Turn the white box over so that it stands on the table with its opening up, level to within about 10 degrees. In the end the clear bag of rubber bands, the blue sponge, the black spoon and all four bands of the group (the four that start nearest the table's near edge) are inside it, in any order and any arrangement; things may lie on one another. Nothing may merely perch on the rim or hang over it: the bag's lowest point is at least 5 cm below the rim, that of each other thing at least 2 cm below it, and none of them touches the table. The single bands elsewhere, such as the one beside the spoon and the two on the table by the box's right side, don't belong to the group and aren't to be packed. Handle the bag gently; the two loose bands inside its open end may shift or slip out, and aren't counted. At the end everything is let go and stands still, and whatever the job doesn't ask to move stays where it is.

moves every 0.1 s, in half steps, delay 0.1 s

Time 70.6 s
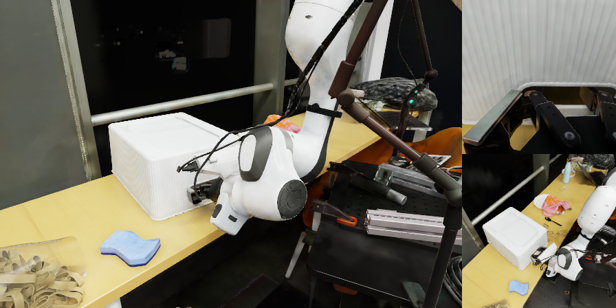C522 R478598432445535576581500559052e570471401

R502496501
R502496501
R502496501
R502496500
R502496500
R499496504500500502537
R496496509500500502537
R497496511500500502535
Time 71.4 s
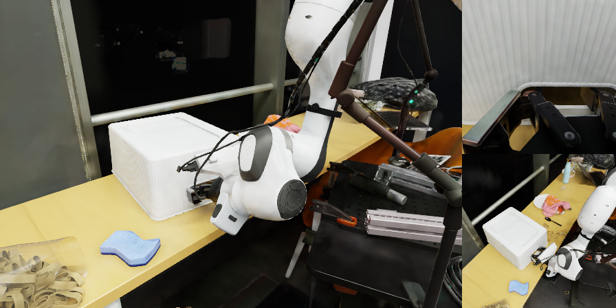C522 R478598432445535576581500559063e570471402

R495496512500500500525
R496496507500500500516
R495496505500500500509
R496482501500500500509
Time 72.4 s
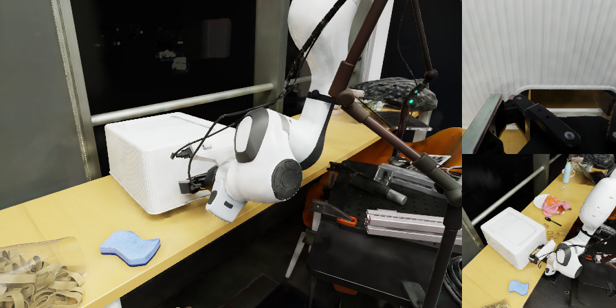C522 R475587430447540574581500558080e575463403

R508330473490504494509
R498326476490504494509
R488326478490504494509
R477330483492506494509
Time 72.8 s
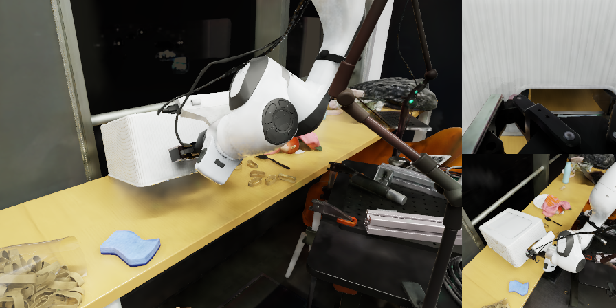C522 R472561426450547573582501557080e585449403

R467334483492508494509
R451340485493512496509
R439346486493514496509
R429350488493520496509
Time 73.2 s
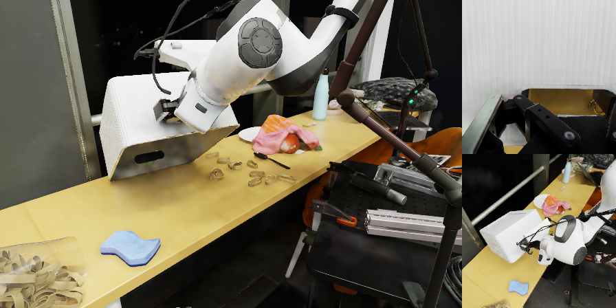C522 R464539424455551573585501552080e591443402

R426352491493524496509
R434362491490534494509
R440374490486540493509
R469406489481548490509
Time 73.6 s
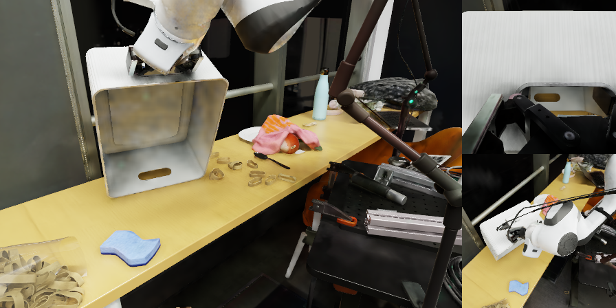C522 R457518424467557575592501539080e589444401

R491430488477550491509
R518454500477552491509
R536470506476552494509
R547484515474552494509
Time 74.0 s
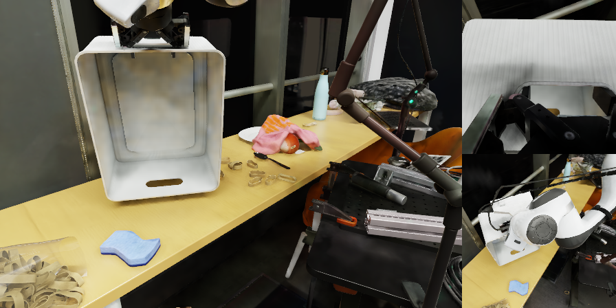C522 R460512425488568573599501516080e585449401

R553492522472550496509
R551502533471550499509
R547510542469550501509
R535522533474542502509
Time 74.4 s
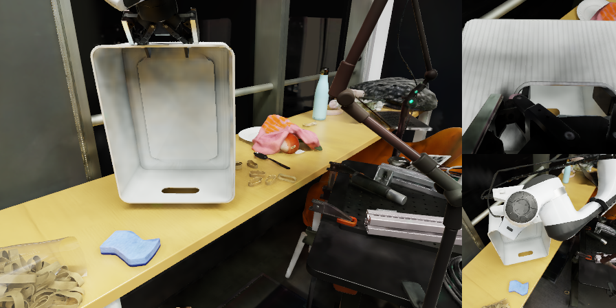C522 R468515432505578562600500493080e583451404

R523532519480534503509
R510530500488524503509
R502526483494516501509
R498510476499510502509
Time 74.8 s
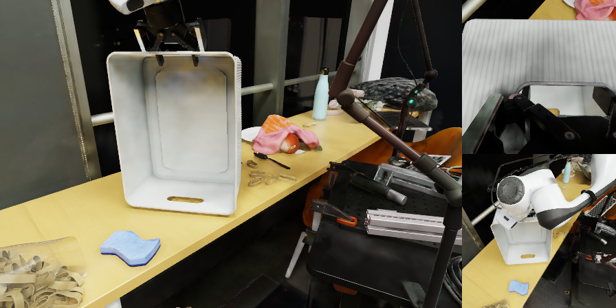C522 R470521436510582556599499484080e582452407

R496496476499508502509
R500500500500500500509
R500500500500500500509
R500500500500500500509
R500500498500500500509
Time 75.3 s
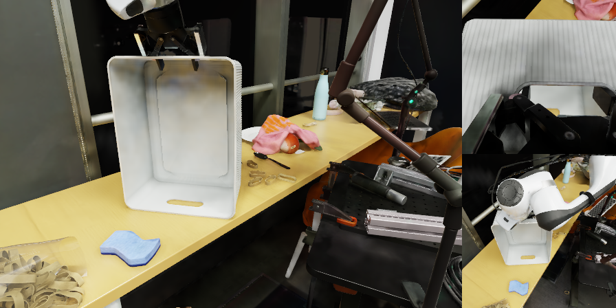C522 R470522436510582556599499483080e582453407

R501500496500500500509
R501500496500500500509
R501500496500500500509
R501502496500500500509e501500494
R501502496500500498509e500498484
R501502496500500498509e501496471
R501498498500500500509e503494460
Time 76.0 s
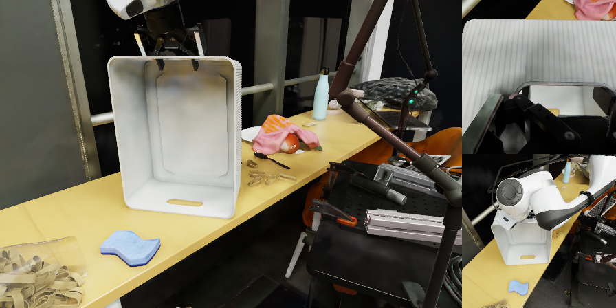C522 R470522436510582556599499483080e582453406

R501494498500502500509e505492460
R502492500500502502509e505492470
R502492500499500502509e506494482
R502492501499500502509
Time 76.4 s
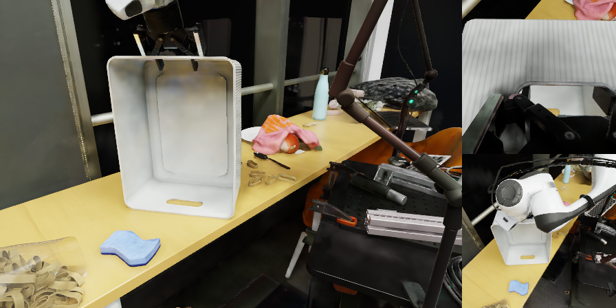C522 R470522436510582556598499482080e582452401

R502492501499500502509
R502492501499500502509
R502492500500500502509
R503492497500500502509
